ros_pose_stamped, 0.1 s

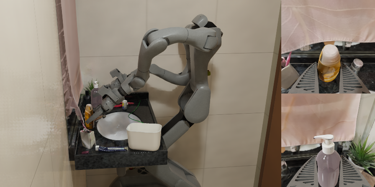R 626 -147 140, 90 -11 -42, -13 -99 0, 72. L 662 145 93, 78 0 -63, 0 -100 0, 69. Camera 534 1786 836, -10 -93 -34, -99 10 0
right_pose: {position: {x: 0.6264, y: -0.1466, z: 0.1396}, orientation: {x: 0.840, y: -0.054, z: 0.538, w: 0.032}}
right_gripper: {position: 0.0721}
left_pose: {position: {x: 0.6615, y: 0.1448, z: 0.0929}, orientation: {x: -0.902, y: 0.000, z: -0.432, w: 0.002}}
left_gripper: {position: 0.0694}

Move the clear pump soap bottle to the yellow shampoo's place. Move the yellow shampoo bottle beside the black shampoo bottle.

right_pose: {position: {x: 0.6211, y: -0.1431, z: 0.1509}, orientation: {x: 0.841, y: -0.047, z: 0.538, w: 0.029}}
right_gripper: {position: 0.0318}
left_pose: {position: {x: 0.6527, y: 0.1508, z: 0.1048}, orientation: {x: -0.900, y: -0.002, z: -0.436, w: 0.001}}
left_gripper: {position: 0.0294}
